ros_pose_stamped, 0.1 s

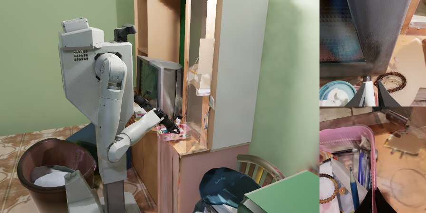R 450 -67 67, 69 -3 -72, -15 -98 -11, 4. L 369 256 151, 81 2 -58, 1 -100 -1, 15. Camera -298 -1634 888, 34 87 -34, 93 -36 0
right_pose: {position: {x: 0.4499, y: -0.0665, z: 0.0669}, orientation: {x: -0.923, y: 0.093, z: -0.373, w: 0.022}}
right_gripper: {position: 0.0037}
left_pose: {position: {x: 0.3685, y: 0.2562, z: 0.1506}, orientation: {x: -0.890, y: -0.003, z: -0.456, w: 0.008}}
left_gripper: {position: 0.0152}

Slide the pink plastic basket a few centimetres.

right_pose: {position: {x: 0.4350, y: -0.0823, z: 0.0588}, orientation: {x: -0.922, y: 0.138, z: -0.363, w: -0.001}}
right_gripper: {position: 0.0000}
left_pose: {position: {x: 0.3686, y: 0.2564, z: 0.1508}, orientation: {x: -0.890, y: -0.003, z: -0.457, w: 0.008}}
left_gripper: {position: 0.0164}
